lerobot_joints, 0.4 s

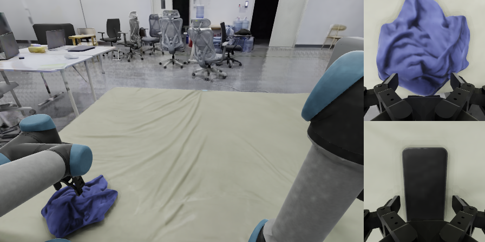R joints -224 -86 138 -141 -90 -20, 360 -471 33, 0 1 -100, -41 -91 -1, 85. L joints -176 -117 142 -115 -90 13, 251 463 130, 0 0 -100, -16 -99 0, 85. Camera -143 6 692, 85 9 -52, 11 -99 0
{"right_j1.pos": -223.9, "right_j2.pos": -86.1, "right_j3.pos": 137.7, "right_j4.pos": -141.0, "right_j5.pos": -89.9, "right_j6.pos": -19.5, "right_grip.pos": 100, "left_j1.pos": -176.0, "left_j2.pos": -117.0, "left_j3.pos": 142.0, "left_j4.pos": -114.7, "left_j5.pos": -90.0, "left_j6.pos": 13.0, "left_grip.pos": 100}

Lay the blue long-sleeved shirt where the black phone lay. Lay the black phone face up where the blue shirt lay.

{"right_j1.pos": -223.4, "right_j2.pos": -82.5, "right_j3.pos": 137.9, "right_j4.pos": -145.1, "right_j5.pos": -89.9, "right_j6.pos": -19.1, "right_grip.pos": 100, "left_j1.pos": -175.9, "left_j2.pos": -115.3, "left_j3.pos": 144.4, "left_j4.pos": -119.3, "left_j5.pos": -90.2, "left_j6.pos": 12.7, "left_grip.pos": 100}
